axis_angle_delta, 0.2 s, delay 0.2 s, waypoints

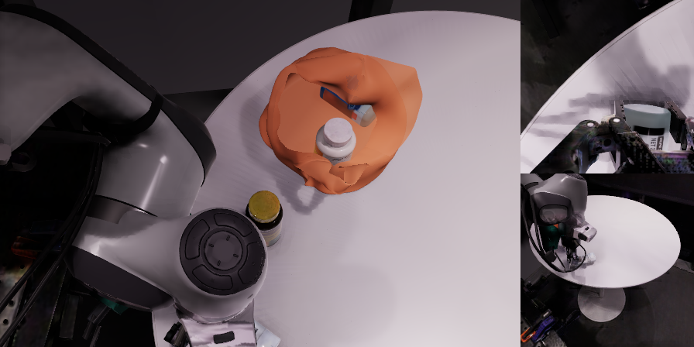R 407 18 18, -14 7 -99, 41 91 0, 43. Camera 505 -135 801, -5 41 -91, 99 13 0

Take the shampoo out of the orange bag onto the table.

position: -0.2 -0.1 -0.1; rotation: -0.93 -0.27 -0.23 0.2; gripper: 0.3
